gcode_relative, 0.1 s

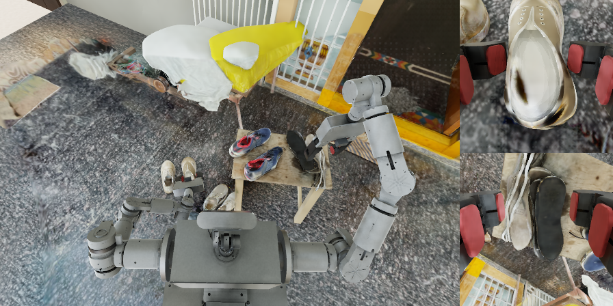R 442 -418 655, 11 2 -99, -23 97 0, 106. L 613 262 49, 68 13 -72, 18 -98 -1, 64. Camera -144 1 1586, 53 -1 -85, 1 -100 2

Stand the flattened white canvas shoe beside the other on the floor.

T1 G91 G1 X0.0 Y0.0 Z0.0 A0.0 B0.0 C0.0 S105.6
T2 G91 G1 X-0.4 Y0.0 Z-3.0 A-0.2 B-0.6 C-0.5 S52.5
